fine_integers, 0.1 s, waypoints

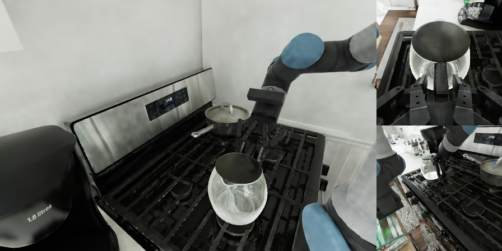R 339 -69 163, 1 73 -68, 100 0 1, 41. Camera 218 364 485, 55 -69 -47, -80 -59 -6
33939,-6863,16283,-17374,-17378,-7644,4091

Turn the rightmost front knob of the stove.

33524,-9660,18283,-17328,-17329,-7634,4247
